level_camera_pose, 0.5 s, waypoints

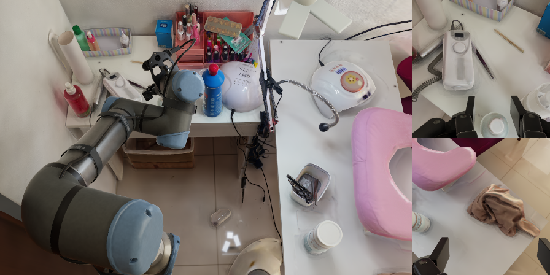R 464 822 -31, 35 88 31, 68 -1 -73, 88. L -153 1049 653, -37 78 50, 81 1 59, 38. Camera 1240, 0 91 41, 100 0 0
R616706242535588531568499427088 L462762413463578550581501559038

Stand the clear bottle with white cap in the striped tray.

L469763404469581550585500553038
